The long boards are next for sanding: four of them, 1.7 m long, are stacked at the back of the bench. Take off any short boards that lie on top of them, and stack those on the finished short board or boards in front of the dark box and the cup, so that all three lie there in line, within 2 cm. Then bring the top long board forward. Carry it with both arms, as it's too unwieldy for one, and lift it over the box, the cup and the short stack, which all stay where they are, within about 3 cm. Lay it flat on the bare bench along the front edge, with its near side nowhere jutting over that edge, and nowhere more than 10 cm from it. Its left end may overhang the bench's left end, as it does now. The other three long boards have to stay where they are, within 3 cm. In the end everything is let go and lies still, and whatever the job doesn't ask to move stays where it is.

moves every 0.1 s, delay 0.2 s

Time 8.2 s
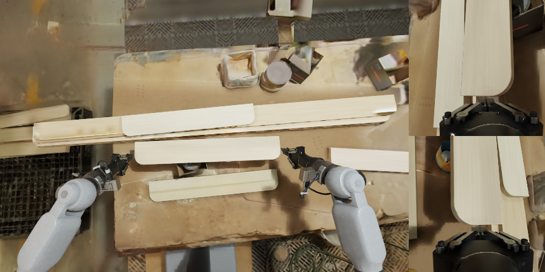C582 R581735262468584543500455589000e624675141 L427735259529584547507547412000e359671145

R493490452502494502500 L527493437501503498500
R494491453502494502500 L526494437501503498500
R495493454502494502500 L525495437501503498500
R493507464502495501500 L522509450501503499500
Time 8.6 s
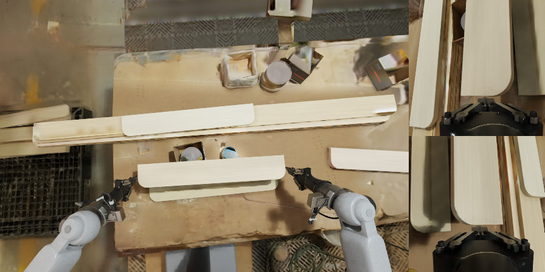C582 R585735242466584542497454589000e628679122 L431735235528584547509546412000e354673129

R491520474501496501500 L520522463501504499500
R487530486500496502500 L515533478500504499500
R486532495500496502500 L514535488499504499500
R485532499501496502500 L513536493499503499500
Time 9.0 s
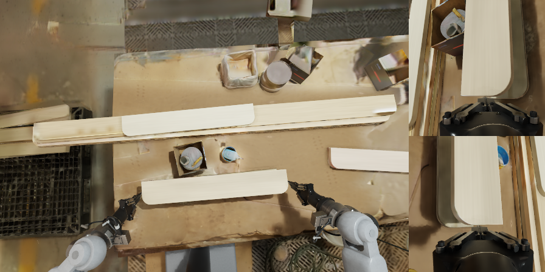C582 R588741229466584542495454588000e628683109 L434741220528583548509548413000e352677117

R486532500501497502500 L514535494499504499500
R486530500500497502500 L514533494499504498500
R485528501500497502500 L513531496500504498500
R485521502500497502500 L513524497500504499500
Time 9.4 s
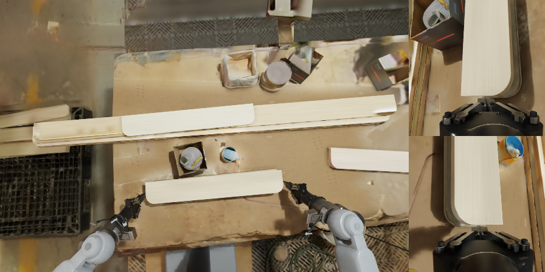C582 R588754229465584543495453588000e628682108 L434754219527583548509548413000e351678117

R486515501500497502500 L514517497499504498500
R486504502501497502500 L514506498500504498500
R486498501501497502500 L514500497500503498500
R486495502501497502500 L514496498501503498500
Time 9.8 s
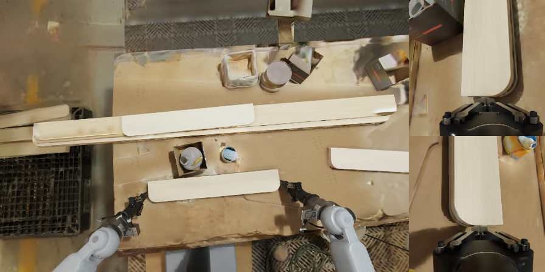C582 R587765229466584542495454589000e628681111 L433765219528583548509547412000e352679120

R486495501501497502500 L514496497500503498500
R486495501501497502500 L514496497500503498500e501495505
R486495501501497502500 L514496497500503498500
R486495501501497502500 L514495497501504498500
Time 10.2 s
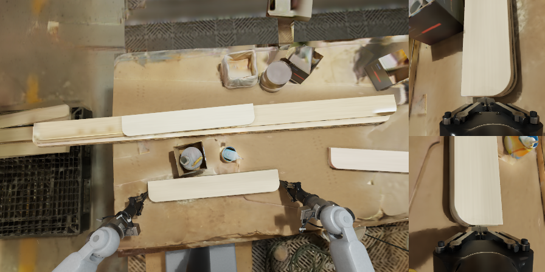C582 R587766229466584542495454589000e628681111 L433766219528583548509547412000e352679120

R486495501501497502500 L514495497501504498500
R486495501501497502500 L514495497500503498500
R486495501501497502500 L514495497500503498500
R486495501501497502500 L514495497500504498500
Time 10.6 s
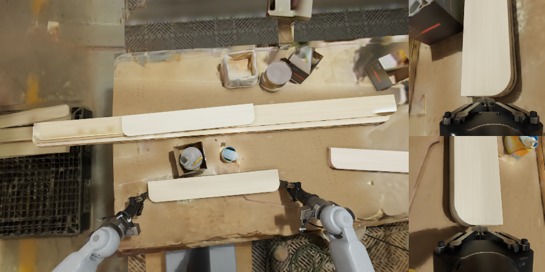C582 R588766229466584542495454589000e628681111 L433766219528583548509547412000e352678120

R494498501501497502500 L506498499501504498500
R502501500501497502500 L498501501501503499500
R507494502 L491494502
R513487504 L485487504
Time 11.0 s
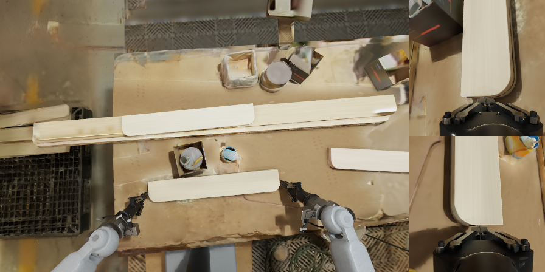C582 R588766229464584541493454588000e628681111 L434766219530583547508547412000e352678119

R513467510 L486467508
R509451513 L490452508
R505443518 L493443511
R504444518 L492443513
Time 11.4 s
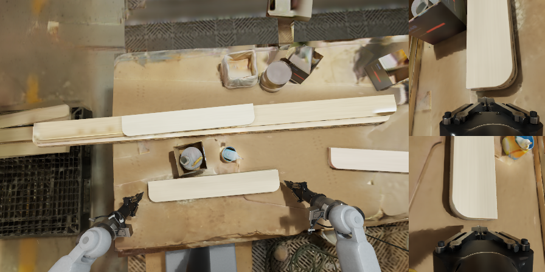C582 R592758230463584540493455589000e628681111 L429759219530584546507546411000e351678115

R494452531 L485451527
R486460544 L478459541
R476478553 L473476553
R474490557 L471489559
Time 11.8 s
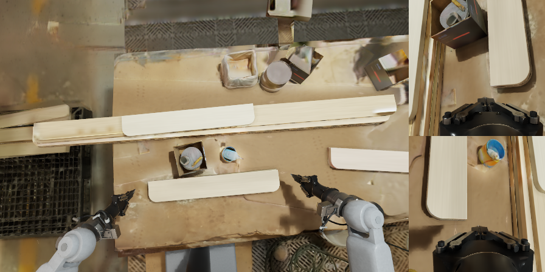C582 R591739239463584541493454588000e628680119 L425740225530583546506546412000e352676116

R470499557 L469498560
R471500557 L469500559
R472500558 L469500559
R473499559 L469500560
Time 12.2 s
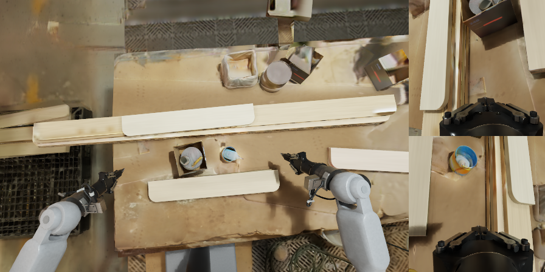C582 R579735262463583541492453588000e624675142 L414735248531583547506548412000e354672130

R476502559 L472503560
R480504559 L475505559
R488507556 L483509556
R493508554 L488511553
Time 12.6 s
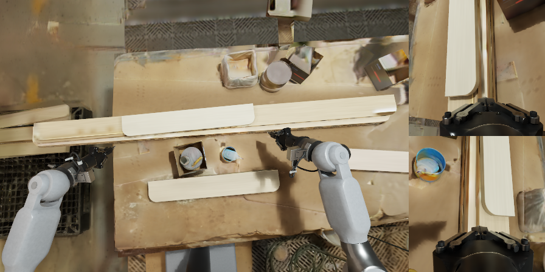C582 R567736285463583540492454588000e612672165 L404736272531583547506548412000e361669148

R499508543 L493510541
R502506532 L495507532
R505502517 L498503517
R503499507 L500500506
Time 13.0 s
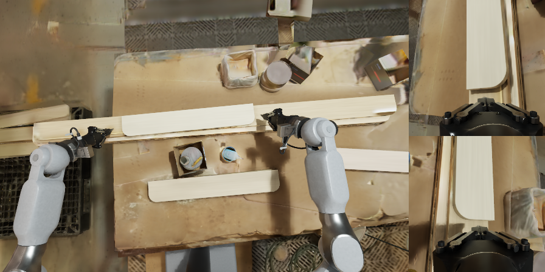C582 R563740304463583541492453588000e597673182 L400740291530583547506547412000e371670164

R501498502 L501498501
R498498501 L502498501
R497498501 L502498501
R497498501 L502498501
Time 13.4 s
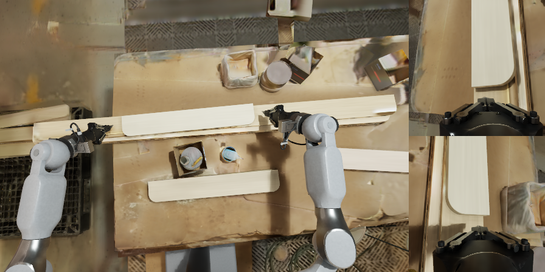C582 R565740307464583541493453588000e594674185 L399741293529583547507547412000e373671168

R498498500 L503499500
L502499500
hold
hold
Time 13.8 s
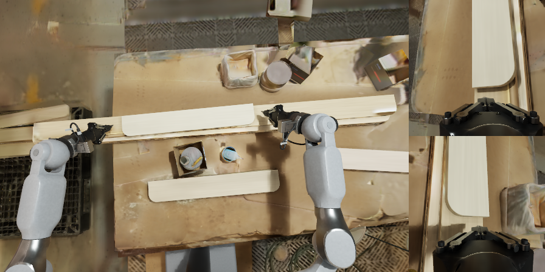C582 R564740307463583541493453588000e594674185 L400740294530583547507547412000e373671168

hold
R498509501 L503509501
R496519501 L505519501
R493528498 L508527499
R492530497 L510529499
R488520497 L514520499
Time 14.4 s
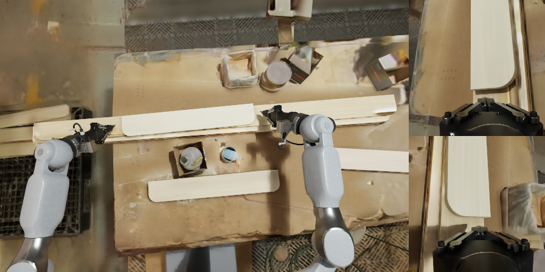C582 R564743307463583542494453588000e594675185 L401743294530583548507548413000e373672168

R484511497 L517511500
R480503498 L519503501
R480502497 L521502501
R474501496 L528501500
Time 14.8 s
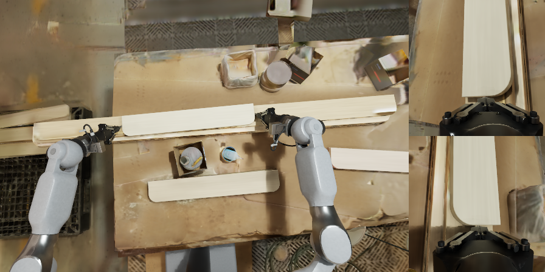C582 R559750307463583542494453588000e594678186 L405750295529583548508547412000e374675169

R468501496500497501500 L534501500500504499500
R468501496500496502500 L534500500500505498500
R469500495500495502500 L533500499500506498500
R469500495500494502500 L533500498500506498500
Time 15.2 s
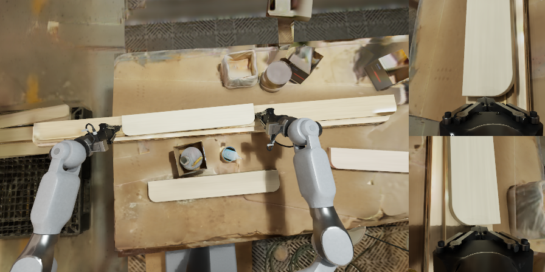C582 R559750307467584544497453588000e594677185 L405751295526583549511548413000e375674169

R469500495500494503500 L533500498500506498500
R469500495499494503500 L533500498500506497500
R469500495499494503500 L533500498500506497500
R469500495499494503500 L533500498500506498500
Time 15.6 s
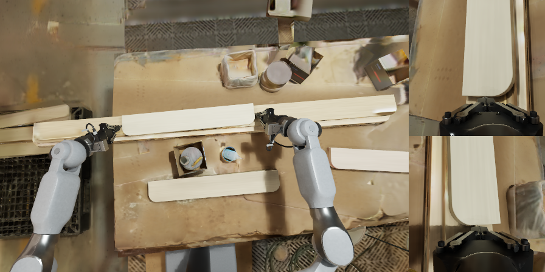C582 R559751307467584544497453588000e595677185 L405751295526583549511548413000e375674170

R469500495500494503500 L533500498500506498500
R469500495500495503500 L533500498500506497500
R470490492500495503500 L532489495500506497500
R471479489499494503500 L532479492500506497500
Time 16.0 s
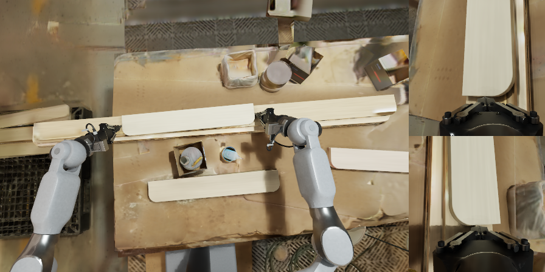C582 R559751307467584544496453588000e595677185 L405751295526583549511548413000e374674169

R472464488500494503500 L530464489500506497500
R472453489501495503500 L527454490501505497500
R472457490501495504500 L527456492502505497500
R473464492502494504500 L526462494502505497500
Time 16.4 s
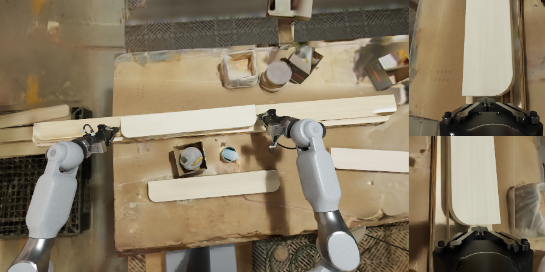C582 R560744303468585542496454589000e597674183 L406744292526585547510546412000e373671168

R473479494501495503500 L526477495501505497500
R473487497501495503500 L526486499502505497500
R472492497501495503500 L525492499501505497500
R472493497501495503500 L525493499501505497500
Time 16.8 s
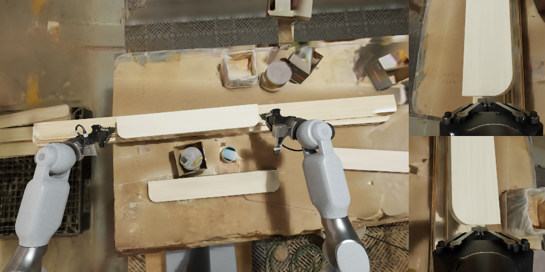C582 R560735302467584543496454589000e599670180 L406735290526584547510546412000e372667165

R472492498501495503500 L526493499501505497500
R472492498501495503500 L526492500501505497500
R473492498501495503500 L526492500501505497500
R473492498501495503500 L525492500501505497500
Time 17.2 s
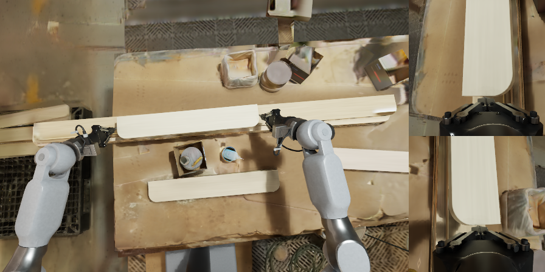C582 R560735301467584542496454589000e600670179 L406735290526584547510546412000e371667164

R477492488501495503500 L529492490501505497500
R482492478501495503500 L533492480501504497500
R489492465501495503500 L539492464502505498500
R493493455501495502500 L541492454502505498500
R497494447500495502500 L543494445501506498500
R498494444501494502500 L542495442500506498500
